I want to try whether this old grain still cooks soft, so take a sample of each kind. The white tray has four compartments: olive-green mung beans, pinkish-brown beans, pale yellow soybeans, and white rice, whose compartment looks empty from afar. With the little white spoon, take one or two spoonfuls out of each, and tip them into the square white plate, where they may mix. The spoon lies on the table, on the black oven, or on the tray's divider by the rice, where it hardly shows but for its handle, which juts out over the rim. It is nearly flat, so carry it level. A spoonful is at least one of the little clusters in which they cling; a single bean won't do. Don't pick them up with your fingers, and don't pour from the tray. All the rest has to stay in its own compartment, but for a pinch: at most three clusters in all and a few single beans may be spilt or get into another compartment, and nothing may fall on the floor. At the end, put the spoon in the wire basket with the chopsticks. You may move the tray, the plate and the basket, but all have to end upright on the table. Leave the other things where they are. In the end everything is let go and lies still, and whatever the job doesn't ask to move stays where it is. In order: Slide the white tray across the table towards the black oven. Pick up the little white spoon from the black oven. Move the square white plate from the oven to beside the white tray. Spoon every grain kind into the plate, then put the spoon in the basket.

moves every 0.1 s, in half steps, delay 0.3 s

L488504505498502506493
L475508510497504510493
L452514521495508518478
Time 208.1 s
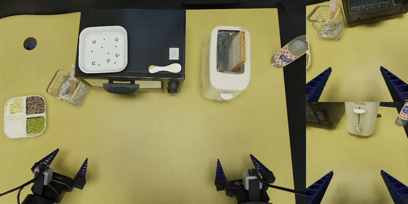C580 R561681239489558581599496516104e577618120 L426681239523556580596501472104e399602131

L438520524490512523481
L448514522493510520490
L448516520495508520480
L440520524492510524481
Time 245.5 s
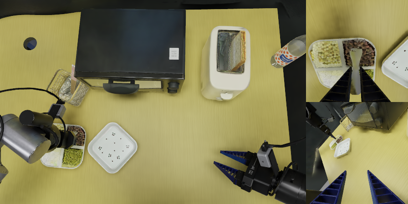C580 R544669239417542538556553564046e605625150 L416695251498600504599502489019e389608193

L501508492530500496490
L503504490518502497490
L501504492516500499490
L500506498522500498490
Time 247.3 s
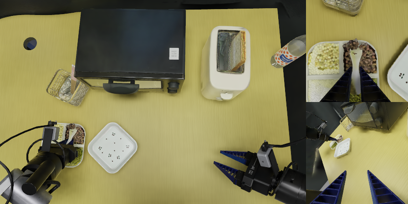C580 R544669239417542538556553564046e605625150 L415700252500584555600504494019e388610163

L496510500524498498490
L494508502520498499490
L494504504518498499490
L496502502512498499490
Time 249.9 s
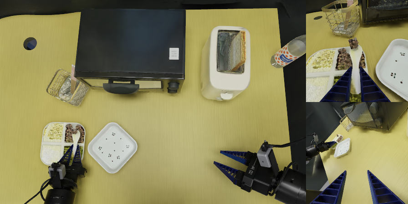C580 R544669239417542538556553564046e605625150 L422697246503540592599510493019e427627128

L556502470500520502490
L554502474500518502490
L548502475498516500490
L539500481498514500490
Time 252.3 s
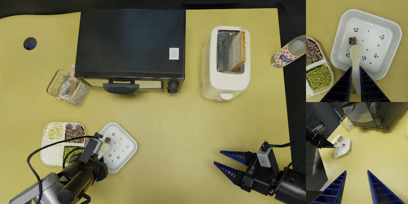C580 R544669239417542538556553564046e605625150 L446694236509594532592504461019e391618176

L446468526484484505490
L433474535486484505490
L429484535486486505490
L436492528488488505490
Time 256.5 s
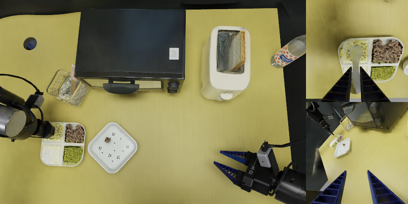C580 R544669239417542538556553564046e605625150 L398692255496600493600504494019e391606201

L500516496
L502510498
hold
hold
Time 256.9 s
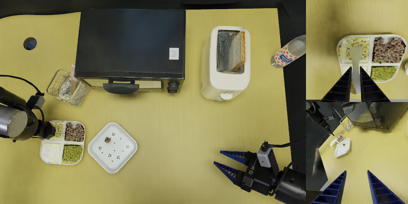C580 R544669239417542538556553564046e605625150 L398694254496600493600504494019e391607201

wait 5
L500502500508502501490
L500502502516506501490
L500502500520504501490
L502504502520500499490
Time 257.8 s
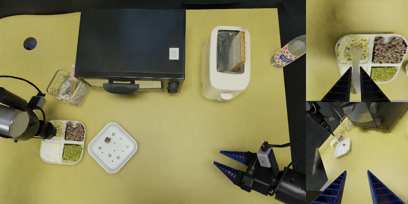C580 R544669239417542538556553564046e605625150 L398695254496600495600504493019e391607199

L502504500518500499490
L500504500518500499490
L500502498510500499490
hold
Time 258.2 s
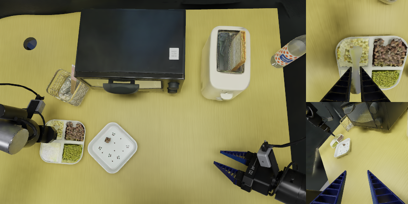C580 R544669239417542538556553564046e605625150 L398696255495599510600505493019e388606192

L500496502
hold
hold
hold
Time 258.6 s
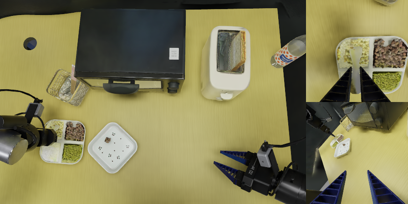C580 R544669239417542538556553564046e605625150 L398697255496599514600505493019e386605188

hold
L500500504
L500502506498502500490
L498506504508502501490
L498510498518500499490
L499508492516500499490
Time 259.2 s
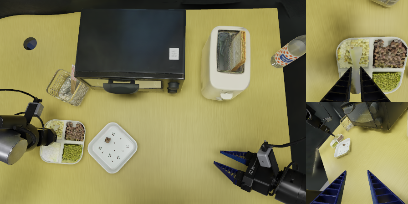C580 R544669239417542538556553564046e605625150 L398696255496599514600505492019e386604188

L501508492516502499490
L500508496520502499490
L501508492516500499490
L500504494506500500490
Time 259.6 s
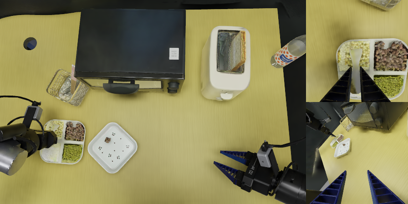C580 R544669239417542538556553564046e605625150 L398698256497596527600506492019e385604182

hold
hold
hold
hold
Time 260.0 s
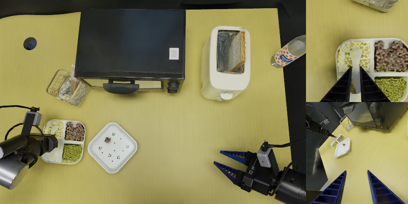C580 R544669239417542538556553564046e605625150 L398699255497594534600506493019e384603177

L500504498512500499490
L500510498524500498490
L501516492526500498490
L500514494530500498490
L502512496532500496490
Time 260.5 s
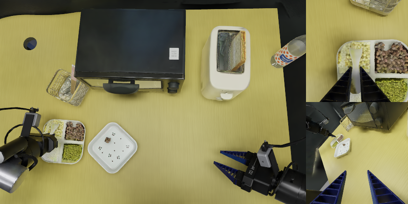C580 R544669239417542538556553564046e605625150 L398700255497591542600506493019e385604172

L500512496530498496490
L496510498524498498490
L496508500520498497490
L496504502514498499490
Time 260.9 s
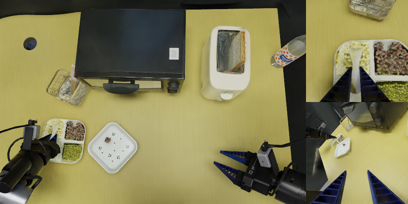C580 R544669239417542538556553564046e605625150 L398701256499580560600506494019e387608161

L496502502512498501490
L496500500516500501490
L496502496518500499490
L493502487524498498490
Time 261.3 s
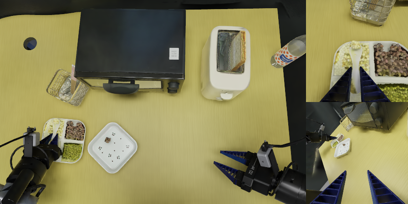C580 R544669239417542538556553564046e605625150 L398702256499570572600506495019e394615152

L493500485530498498490
L491492481520498499490
L493480483508498501490
L496482494
